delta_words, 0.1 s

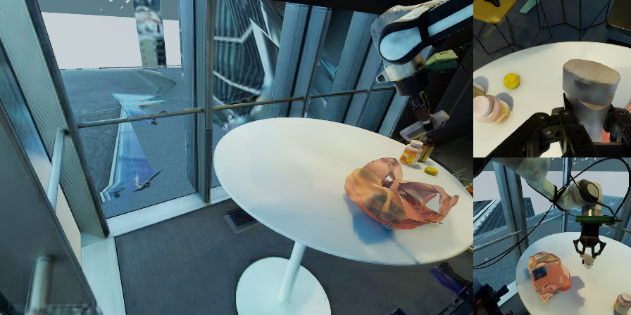R 591 232 638, 55 78 -28, -54 8 -84, 31. Camera 449, 3 51 86, 100 -6 0

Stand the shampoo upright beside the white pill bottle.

R right 27 down 10 away 44 tipnear 5 ccw 7 tipright 8 close 31
